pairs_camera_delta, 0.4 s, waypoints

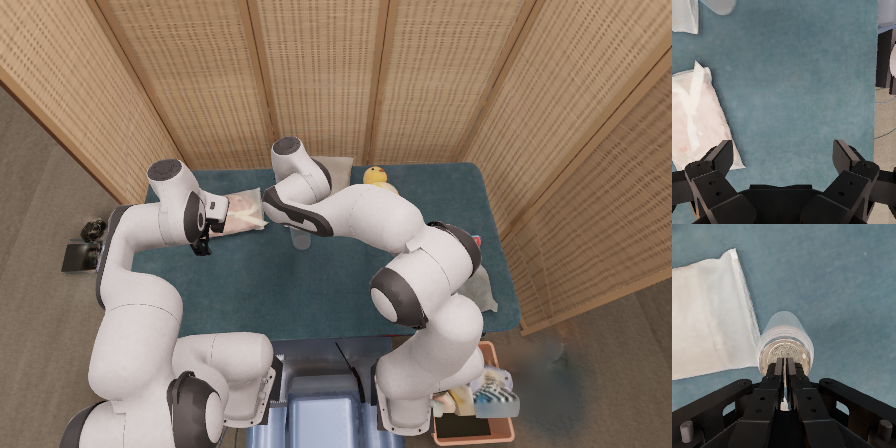R -125 -36 1165, -1 47 88, -29 84 -46, 3. L -357 40 1032, -1 47 88, -5 88 -47, 85. Camera 1243, 2 -47 -88

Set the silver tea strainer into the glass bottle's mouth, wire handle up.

R: position x=-1 y=+8 z=+17 rotation rx=+0.2 ry=+0.0 rz=+0.1 grip=-3
